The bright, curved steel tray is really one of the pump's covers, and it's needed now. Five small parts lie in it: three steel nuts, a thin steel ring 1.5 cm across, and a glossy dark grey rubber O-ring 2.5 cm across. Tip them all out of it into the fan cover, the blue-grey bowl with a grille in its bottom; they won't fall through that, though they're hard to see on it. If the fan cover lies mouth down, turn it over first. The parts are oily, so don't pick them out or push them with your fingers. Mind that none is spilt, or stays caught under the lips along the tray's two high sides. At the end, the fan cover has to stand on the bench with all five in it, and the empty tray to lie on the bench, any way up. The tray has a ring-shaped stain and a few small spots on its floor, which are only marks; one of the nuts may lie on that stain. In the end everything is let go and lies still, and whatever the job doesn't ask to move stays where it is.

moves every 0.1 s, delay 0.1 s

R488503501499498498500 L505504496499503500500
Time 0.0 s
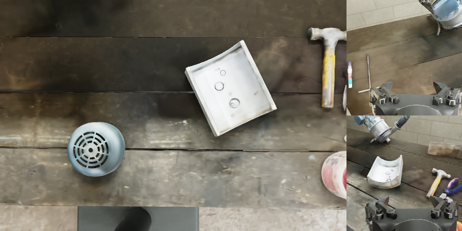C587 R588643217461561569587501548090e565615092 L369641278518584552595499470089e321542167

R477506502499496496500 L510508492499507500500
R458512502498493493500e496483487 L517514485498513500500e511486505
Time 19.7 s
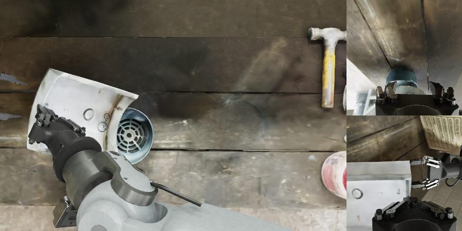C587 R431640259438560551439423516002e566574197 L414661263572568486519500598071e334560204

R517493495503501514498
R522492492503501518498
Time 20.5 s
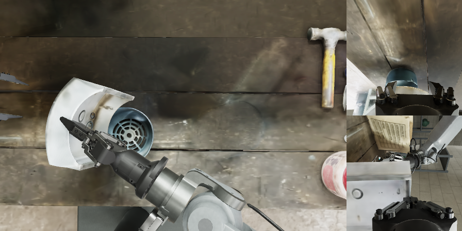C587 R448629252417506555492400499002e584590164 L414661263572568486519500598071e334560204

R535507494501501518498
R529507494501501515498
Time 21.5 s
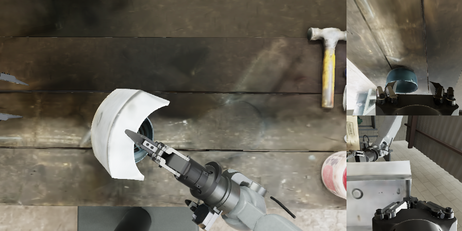C587 R476627246429455554546412487002e582598168 L414661263572568486519500598071e334560204

R514511494501499512498
R510511495500498510498e493524506
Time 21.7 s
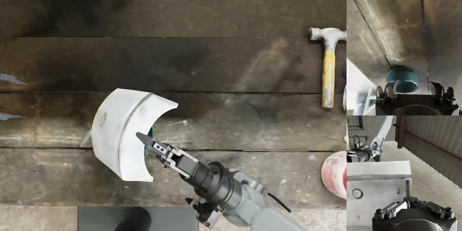C587 R480628245434447552554417484002e580602172 L414661263572568486519500598071e334560204

R504508497500499505498e497517499
R502504499
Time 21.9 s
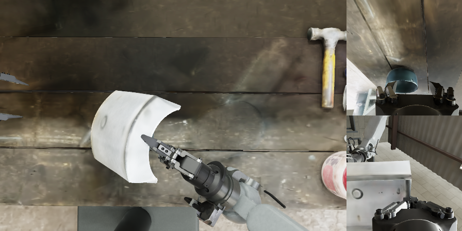C587 R482630244436443551559420484002e579605173 L414661263572568486519500598071e334560204

R500502499
hold
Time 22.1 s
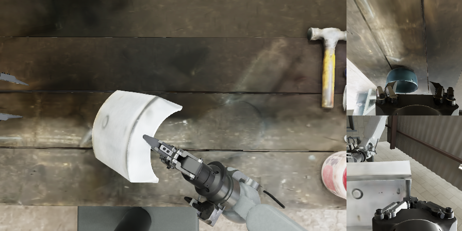C587 R482630244436443551559421484002e579606173 L414661263572568486519500598071e334560204

hold
R516501496500499503498
R532502492500499505498
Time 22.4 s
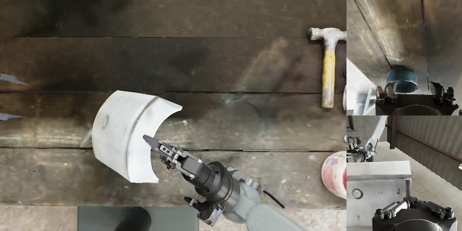C587 R483630243437442551560421484002e579607172 L414661263572568486519500598071e334560204

R512505499500501503498
R485506506500502502498
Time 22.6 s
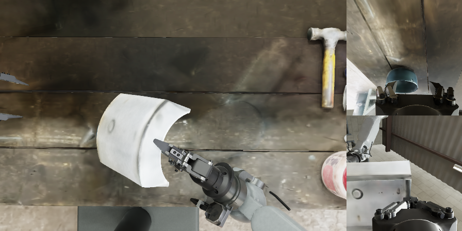C587 R488630242438439550562423484002e580609168 L414661263572568486519500598071e334560204

R494502500
R520500493e506500481
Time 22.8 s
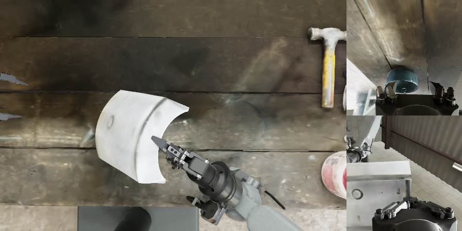C587 R485631243439438550563424484002e580612167 L414661263572568486519500598071e334560204

R512502498e505503482
R488503505
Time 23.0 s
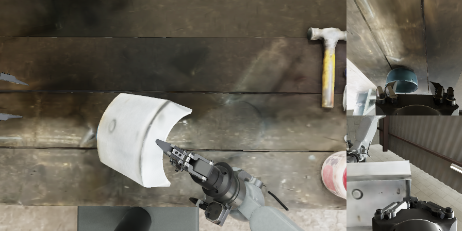C587 R489630242439438550564425484002e580612166 L414661263572568486519500598071e334560204

R482501503
R491499500
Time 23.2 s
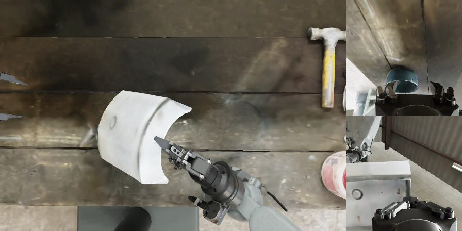C587 R486631243439439550563424483002e580614165 L414661263572568486519500598071e334560204

hold
hold
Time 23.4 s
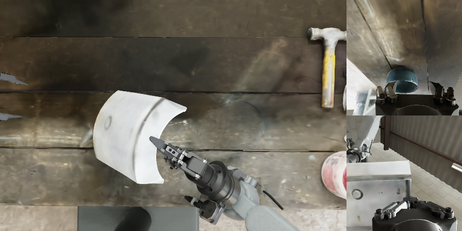C587 R485631243440438550564425484002e579614165 L414661263572568486519500598071e334560204

hold
R496495501498500494498
R492491502497500489498
R494483505497498482498
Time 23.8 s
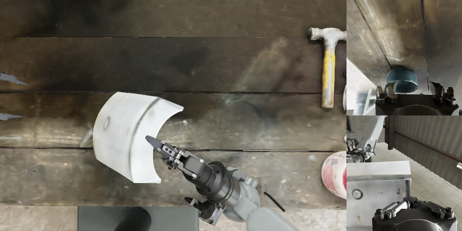C587 R483631244436443551559421486002e581612164 L414661263572568486519500598071e334560204

R494482509497495477498
R500482513498493473498
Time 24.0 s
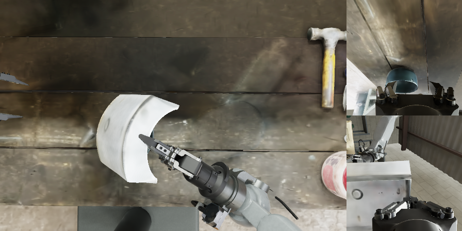C587 R480630245427455551548412492002e583604159 L414661263572568486519500598071e334560204

R502486516499492470498
R507492519500494468498
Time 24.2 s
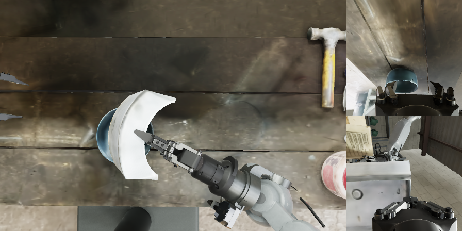C587 R478629247416474547529404498002e585596152 L414661263572568486519500598071e334560204

R510496521501497468498
R513495523500502469498
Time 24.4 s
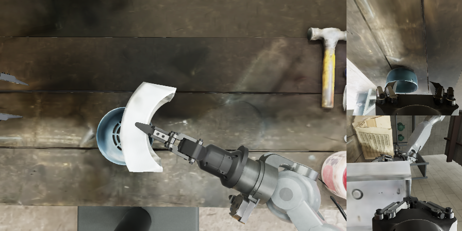C587 R479630250410496543505400502002e586592146 L414661263572568486519500598071e334560204

R515491525500506469498
R517494526499511471498
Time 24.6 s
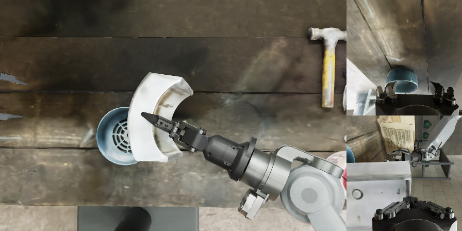C587 R482632255412518545482402505002e586590142 L414661263572568486519500598071e334560204

R518499529498515473498
R518510528495518475498
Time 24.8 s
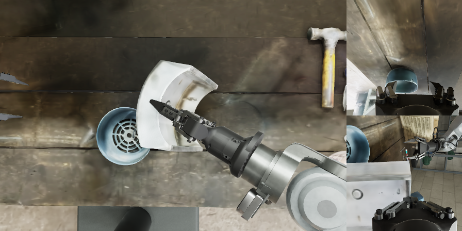C587 R487633261423538552462408510002e586589141 L414661263572568486519500598071e334560204

R517515529495519476498
R516521528492520478498
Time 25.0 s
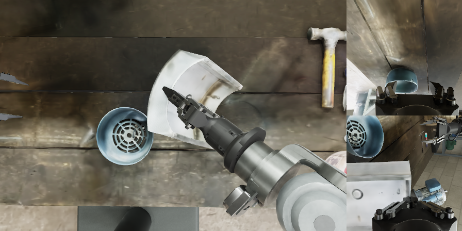C587 R493637267441554560448418522002e586590143 L414661263572568486519500598071e334560204

R516523529491521480498
R516527529489521482498
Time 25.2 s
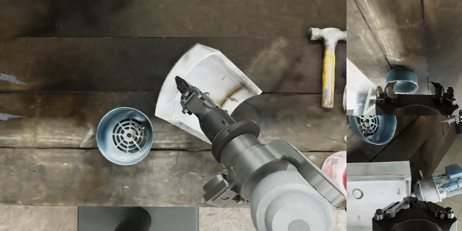C587 R499643273461566564440429537002e586592152 L414661263572568486519500598071e334560204

R516532530488520483498
R519539530485520483498
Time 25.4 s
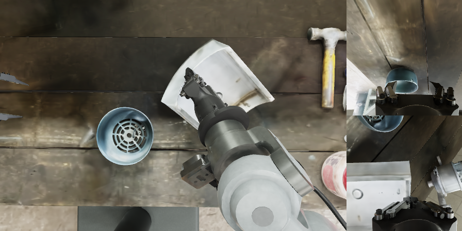C587 R504649278481576562440441553002e583595165 L414661263572568486519500598071e334560204

R520545527483520484498
R520550525480519484498
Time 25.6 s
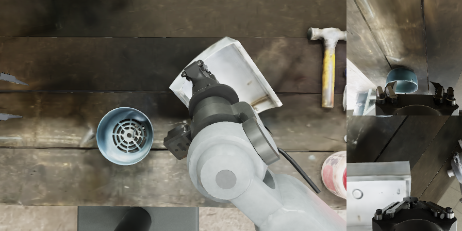C587 R510657283499584554443455569002e578598179 L414661263572568486519500598071e334560204

R523556522478518484498e451492568
R519557516479514486498e451489558
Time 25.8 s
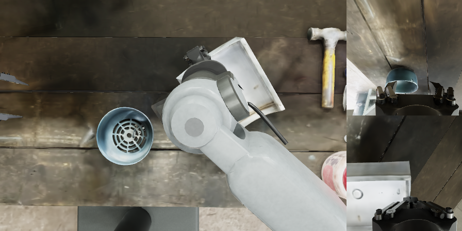C587 R515668287514591540450472582002e570598192 L414661263572568486519500598071e334560204

R518554511480509487498
R512544507487505491498
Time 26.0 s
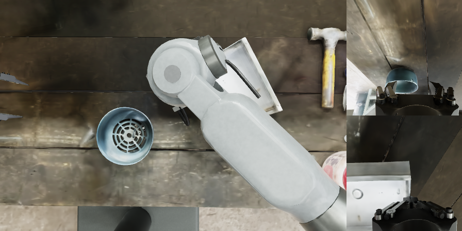C587 R519679289525594524456489589002e561597203 L414661263572568486519500598071e334560204

R505537502493502495498e477497519
R503526498497500498498e489490510
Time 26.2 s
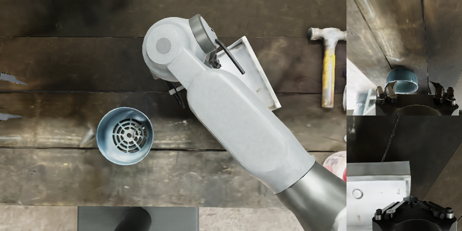C587 R520688291529594517458497591002e555598209 L414661263572568486519500598071e334560204

R508514499499501497498
R508504501
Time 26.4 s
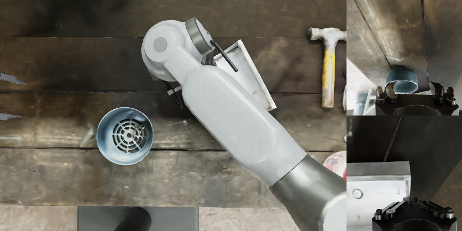C587 R520692290530594515457499590002e553596211 L414661263572568486519500598071e334560204

R505503499
R505502499
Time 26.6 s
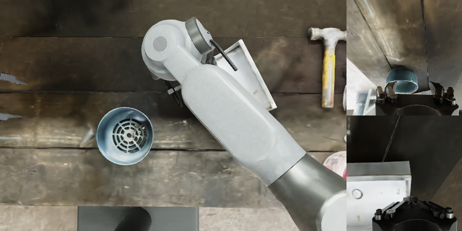C587 R520693291530594515458499591002e553596211 L414661263572568486519500598071e334560204

R505502499
R505502499
R505502499
R504502499
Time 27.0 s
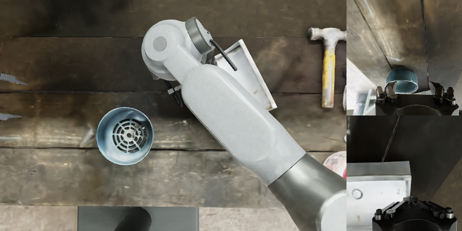C587 R520693291531594515458499591002e553596211 L414661263572568486519500598071e334560204

R503502499
R502501499
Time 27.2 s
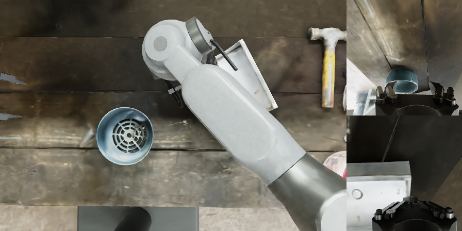C587 R521693291531594515458499591002e553596211 L414661263572568486519500598071e334560204

R502501499
R501501499
R501501499
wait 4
R501501499499500500525
R501501499499500500525
R499500500500500500521
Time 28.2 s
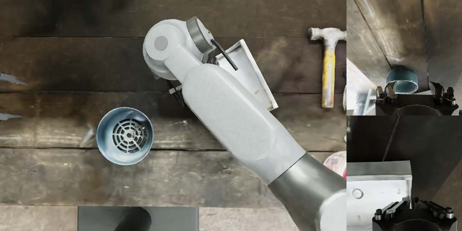C587 R522693290532594514458500591013e553596211 L414661263572568486519500598071e334560204

R497498501500499501506
R497498501
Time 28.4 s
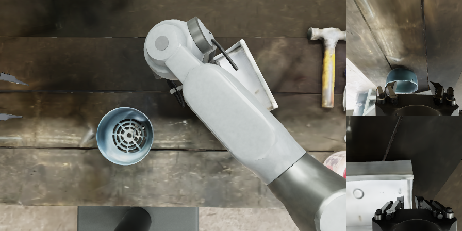C587 R522694290532594514458501591026e553596211 L414661263572568486519500598071e334560204

R498498501
R499498501
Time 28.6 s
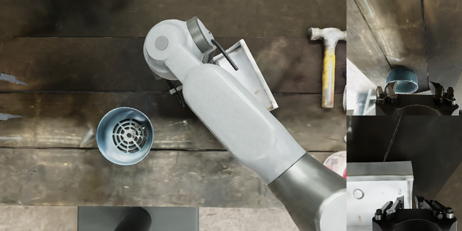C587 R521694290531594514458501591026e553596211 L414661263572568486519500598071e334560204

R496490499
R494481498
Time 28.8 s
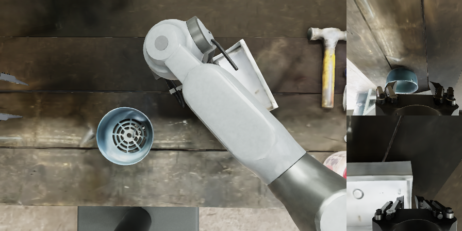C587 R521693290531594514458500591026e553596211 L414661263572568486519500598071e334560204

R490466497
R488457495e498462502
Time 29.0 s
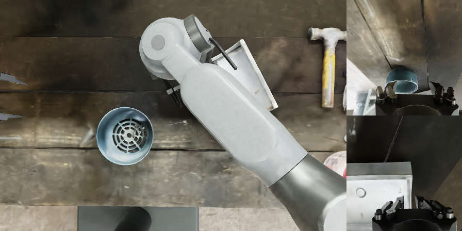C587 R520689289531594514458501591026e553593211 L414661263572568486519500598071e334560204

R487451497e497454501
R493448499
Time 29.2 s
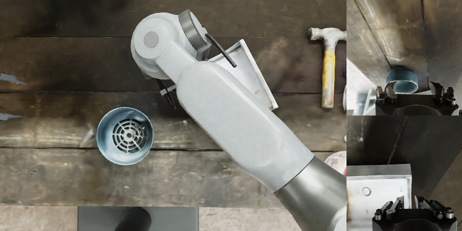C587 R517680288530595513458501591026e553587211 L414661263572568486519500598071e334560204

R493457499
R494467499e496470498
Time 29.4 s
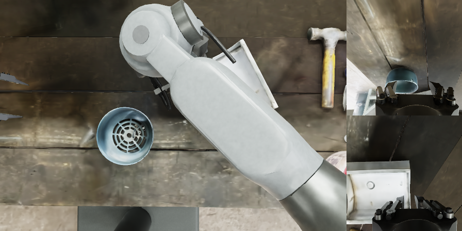C587 R516671287531594514458500591026e552580211 L414661263572568486519500598071e334560204

R496483500e496478499
R501492502
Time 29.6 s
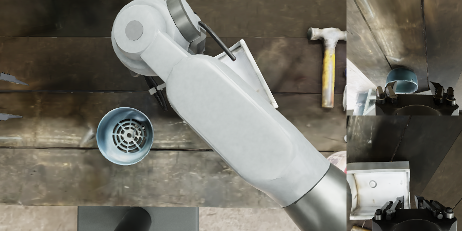C587 R514666287530594514458500591026e552575211 L414661263572568486519500598071e334560204

hold
hold
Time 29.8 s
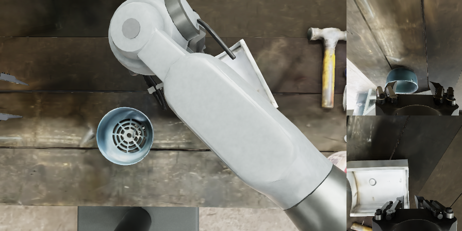C587 R514664287531594514458500591026e552574211 L414661263572568486519500598071e334560204

hold
hold
